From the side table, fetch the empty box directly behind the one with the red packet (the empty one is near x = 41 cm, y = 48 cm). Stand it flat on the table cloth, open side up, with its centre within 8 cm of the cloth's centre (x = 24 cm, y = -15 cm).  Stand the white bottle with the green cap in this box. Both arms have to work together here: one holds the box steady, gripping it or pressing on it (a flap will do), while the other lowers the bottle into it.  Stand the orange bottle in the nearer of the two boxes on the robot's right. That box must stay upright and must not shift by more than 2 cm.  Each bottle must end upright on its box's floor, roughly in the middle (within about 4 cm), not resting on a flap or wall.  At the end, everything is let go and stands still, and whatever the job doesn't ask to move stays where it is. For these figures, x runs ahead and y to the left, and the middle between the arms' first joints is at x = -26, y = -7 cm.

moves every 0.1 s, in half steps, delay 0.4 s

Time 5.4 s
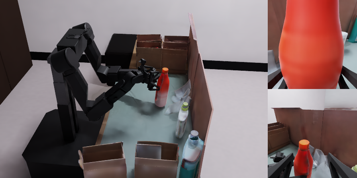C534 R534720631584500554554499416066e438770581 L550765646577509437437500423080e445773713

R501500508 L507394469486504479490
R501500508 L507394469486504479490
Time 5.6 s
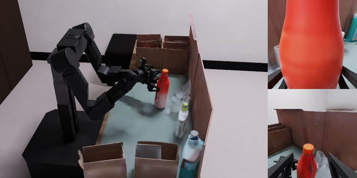C534 R535720631583499555555499417066e439770581 L550766645576510436436499423080e446773713

R501500508 L504404476488504481490
R501498506 L501432488493502487490
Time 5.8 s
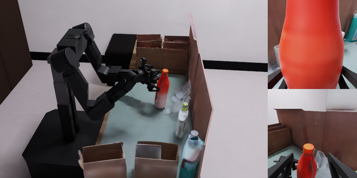C534 R535720632583499555555499417066e439770581 L550766645576510436436499423080e446773713

R500496504 L498474498497500494490
L498506500
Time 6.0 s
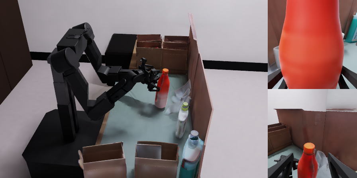C534 R535720632583500555555499417066e439770581 L551761643576506435435499424080e448773711

L498514500
L498514500
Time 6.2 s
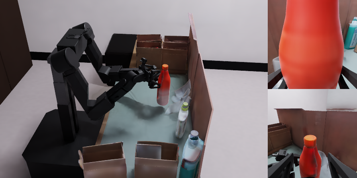C534 R535720632583499556556499417066e439770582 L551752641576499435435501424080e449772710

L498512500
L498512502
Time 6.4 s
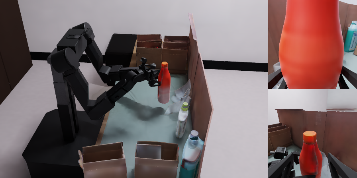C534 R535720632583499556556499417066e440770582 L551751641576498435435501424080e450772710

L500508502
L502504502
hold
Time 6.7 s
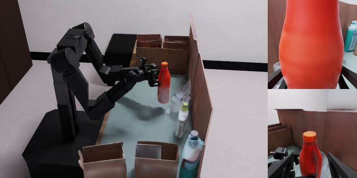C534 R535720633583499556556499417066e440770582 L551752641576499434434501424080e449772710

hold
hold
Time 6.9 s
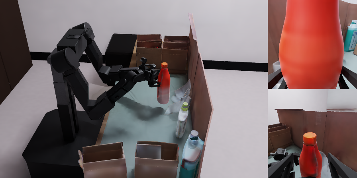C534 R535720633583499556556499417066e440770582 L551753641576499434434500424080e449772710

hold
hold
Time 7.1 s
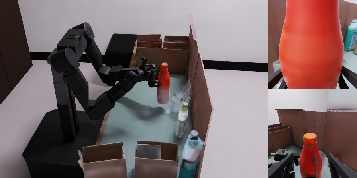C534 R535720633583499556556499417066e440770582 L551753641576499435435500424080e449772710

R518506514
R535512531
R553518543496500498500
R559518544
R560516538
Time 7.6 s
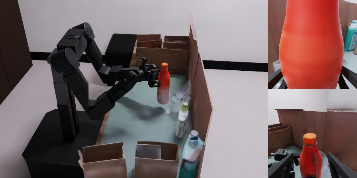C534 R535720633583498556556500417066e441769583 L551753641576499435435500424080e449772710

R556512534
R534508519496502502460e528482499
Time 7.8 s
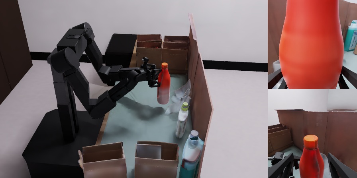C534 R540721638583497556556498417066e444768585 L551753641576499435435500424080e449772710

R515510505496502502460e511490489
R500506496496502500460
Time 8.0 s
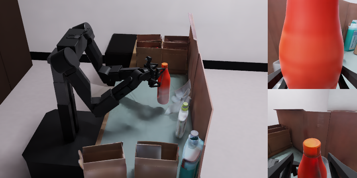C534 R546722642582498557557498418066e448766587 L551753641576499435435500424080e449772710

R498506496498500500460 L498500496
R498506496498500498461 L498500496
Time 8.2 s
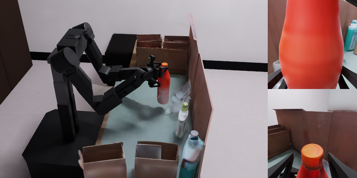C534 R550722645583498556556499417053e451764589 L551753641576499435435500424080e449772710

R498506496498500500461 L498498496
R498506496 L498498496
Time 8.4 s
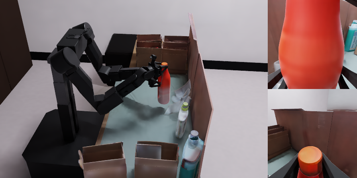C534 R550722646583498556556499417040e452764589 L551753642576499435435500424080e449772710

R498502496 L498498496
R500486496502500496490 L498524496
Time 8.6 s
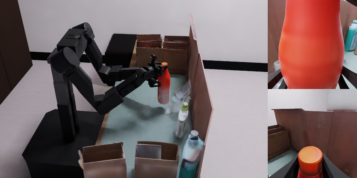C534 R550722646583498556556499417040e452764589 L551753642576499435435500424080e449772710

R500470496503500494490 L498552496
R500436496505500491490 L498552498500502504520
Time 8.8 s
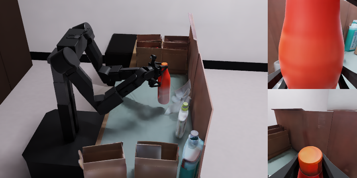C534 R550722645583498556556498417040e452764588 L551753642576499435435500424080e449772710

R500402498509500489490 L496550500503500508520e495500515
R500356498509500485490e558454494 L476540523505500508518
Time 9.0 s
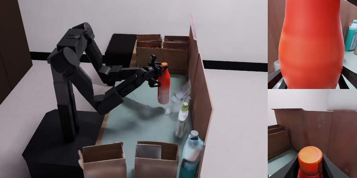C534 R550722645583498556556498417040e452764588 L551753641576498435435500424080e449772710

R496304500510500477490e578434496 L452554545509500513500
R483268494507498469490 L422566584510498515500
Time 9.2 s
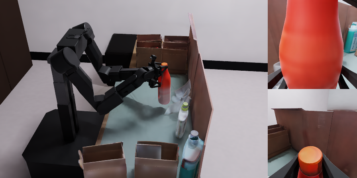C534 R550723645583500556556498417040e452764588 L551754641576495435435501424081e449772710

R471262477509502469490 L396582603510498519500
R449298437511506473490 L408580600512496519500
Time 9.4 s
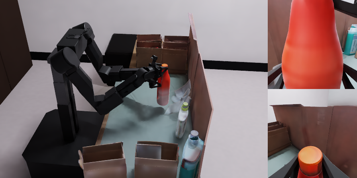C534 R552723644583506555555503416039e455761587 L550748639575489434434501425098e449772711

R436334406512508477490 L430560584510496515500
R421376375508512479490e493486432 L463556550507496513500
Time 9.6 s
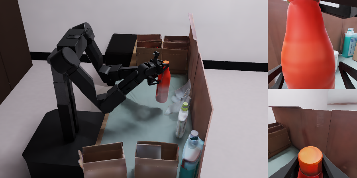C534 R552711644583506556556500417039e460756586 L544745644574488434433502426099e444773715

R420402351504518479490e477492414 L485564532509496513500
R415414342504518479490 L494580523510498519500
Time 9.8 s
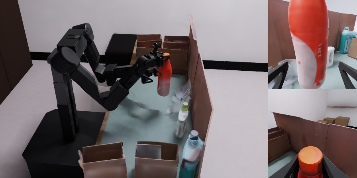C534 R550697641584504555555500416039e464753585 L535748652574491434434501425099e436775720

R412426352506516481490 L496582522510498519500
R409430361504516481490 L496580522510496519500
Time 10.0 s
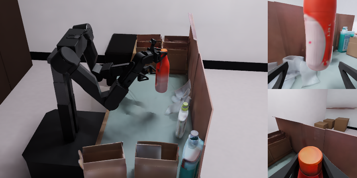C534 R545692633584504554554502416039e463752580 L531745656574489434434502425099e432776723

R409430359504516481490 L498582524510496519500
R409432357502516482490 L498566518508498515500
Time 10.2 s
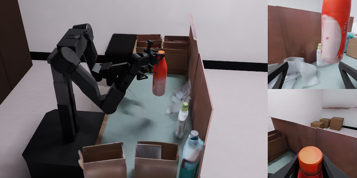C534 R539690616587505548548501412039e459752571 L530745656574489434434502425099e431776724

R410438352500518484490 L503542514505498510500
R409444357500518484490 L501518506
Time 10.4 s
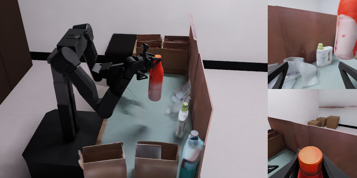C534 R532689604589506545545502411039e453753563 L530746656574490434434502425099e430776724

R409446361500518482490 L500510502
R407448363500518484490 L498508502
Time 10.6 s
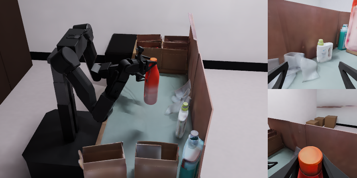C534 R525688591590506542542502409039e446753556 L530752658575496434434501425099e429776726

R405452361499518486490e398478430 L500506502
R405454361499516486490e393476437
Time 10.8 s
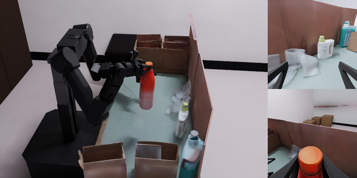C534 R518687578592506539538503408039e438753549 L530753658575497434434501424099e428776726

R409462357499518488490
R411462354503518488490
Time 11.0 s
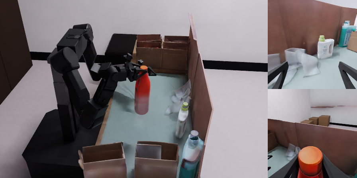C534 R511686566593506535535503406039e429753542 L530754658575497434434500424099e428776726

R407462357503516488490e410478469
R405460355501518488490e410470467
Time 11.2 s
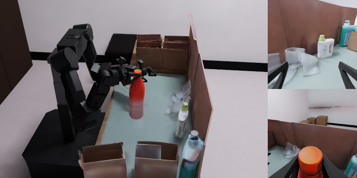C534 R502685554594506533533501406039e419751537 L530754659576497435435500424099e428776726

R404462353499518490490
R405460363503516488490
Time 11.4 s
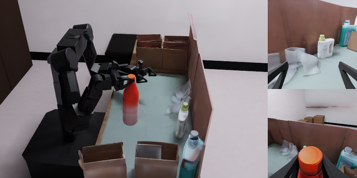C534 R495685542595506530530501405039e410750534 L530754659576497435435500424099e428776726

R408458369503516486490e435462477
R418458388501512486490e435454475
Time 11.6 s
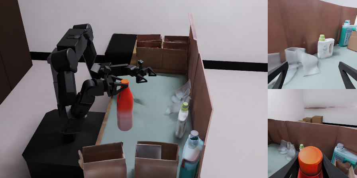C534 R487686529596506526526501404039e401748531 L530754659576497435435500424099e428776726

R430460403499512490490
R444454429499510488490
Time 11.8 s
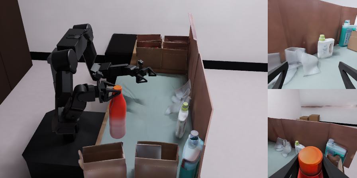C534 R479686517597506523523502403039e394746530 L530754659576497435435500424099e428776726

R452450449499506486490e468464483
R467448473497504486490e470468485
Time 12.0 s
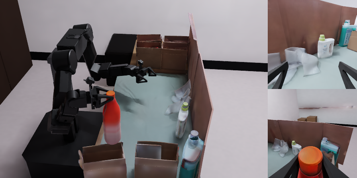C534 R472686506598506520520502402039e389743528 L530754659576497435435500424099e428776726

R477450488495504488490
R482448500495502486490
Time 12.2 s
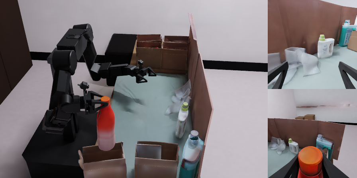C534 R468687498598506518517503402039e385741527 L530754659576497435435500424099e428776726

R482448500495502486490
R482448500494502484490
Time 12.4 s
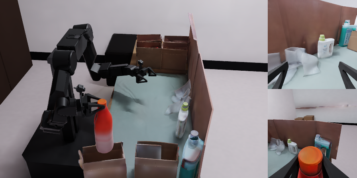C534 R466687495598506517517504402039e383739526 L530754659576497435435500424099e428776726

R482448500495502486490
R488456503495502488490
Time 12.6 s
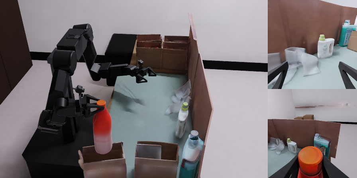C534 R466687495598506517517504402039e382738526 L530754659576497435435500424099e428776726

R492470505495500492490
R497484506
R498494502
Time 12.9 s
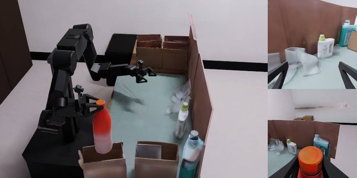C534 R465685495599503516516503401039e382738526 L530754659576497435435500424099e428776726

R498494502
R498494502
